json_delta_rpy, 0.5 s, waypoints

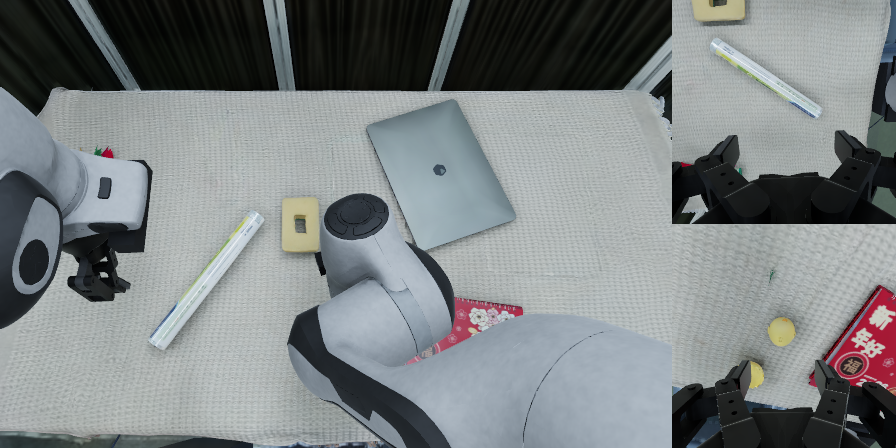R 252 -65 103, -24 -8 -97, 31 -95 0, 57. L 333 253 301, 0 1 -100, -100 -3 0, 85. Camera 151 -15 872, 35 0 -94, -1 -100 0

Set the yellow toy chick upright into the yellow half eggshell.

{"right": {"position": {"x": -0.8, "y": 1.7, "z": -60.2}, "rotation": {"roll": 0.0, "pitch": 0.0, "yaw": -0.1}}}
